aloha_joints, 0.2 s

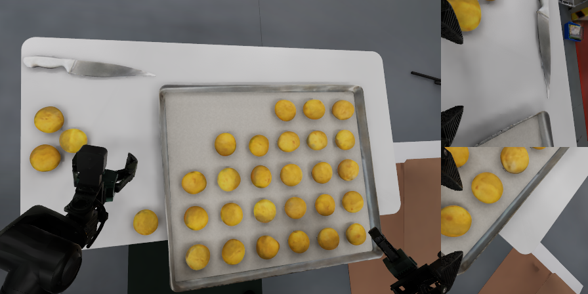R joints 49 -44 -30 -136 -105 24 -70, 267 -459 123, 35 -35 -87, -71 -71 0, 83. L joints -18 49 -24 -100 65 48 21, 531 303 64, 63 -11 -77, -16 -99 0, 83. Camera 449 196 857, 11 -23 -97, -2 -97 23
[-0.317, 0.860, -0.426, -1.739, 1.143, 0.836, 0.360, 0.88, 0.856, -0.771, -0.526, -2.367, -1.834, 0.423, -1.226, 0.87]

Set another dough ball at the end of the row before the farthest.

[-0.245, 0.950, -0.353, -1.679, 1.161, 0.769, 0.286, 0.87, 0.856, -0.771, -0.526, -2.367, -1.834, 0.423, -1.226, 0.87]
